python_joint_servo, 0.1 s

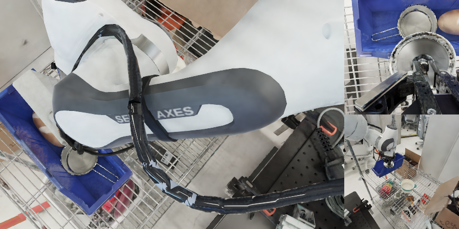R joints 12 44 11 -85 6 133 106, 681 307 166, 2 23 -97, 100 -1 2, 16. Camera 417 325 748, 25 -24 -94, -70 -71 0
arm.servo_j([0.217, 0.770, 0.196, -1.480, 0.113, 2.329, 1.857])
arm.gripper.move(0.016)

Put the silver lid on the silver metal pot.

arm.servo_j([0.224, 0.794, 0.208, -1.400, 0.124, 2.266, 1.869])
arm.gripper.move(0.000)
